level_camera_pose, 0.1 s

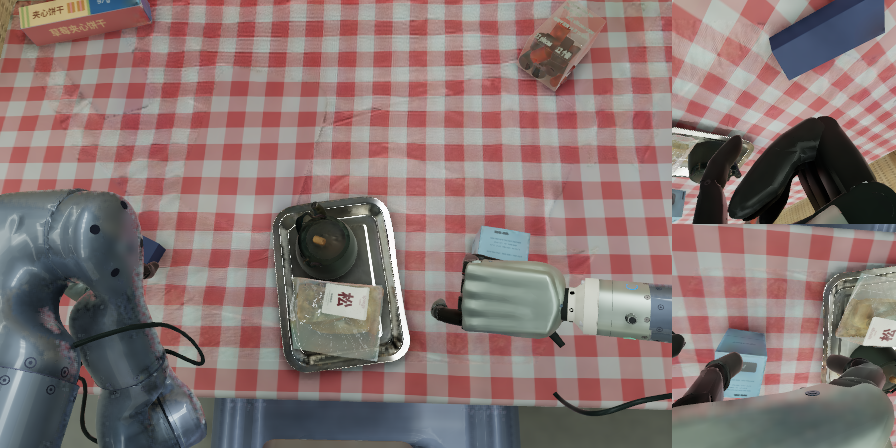R 130 730 130, -13 98 15, -99 -13 -2, 75, tips 3 85 131, -10 146 145, -16 91 88, -32 91 75, -50 89 66. L -315 729 215, 27 87 41, -61 -17 78, 74, tips 13 81 129, 27 142 141, 27 87 81, 43 82 71, 59 85 60. Camera 873, -6 95 31, 100 6 0
R533683282487598515401487498075t500500500i500500500m500500500r500500500l500500500 L421682304527587541439483578074t500500500i500500500m500500500r500500500l500500500

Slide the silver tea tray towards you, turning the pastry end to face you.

done
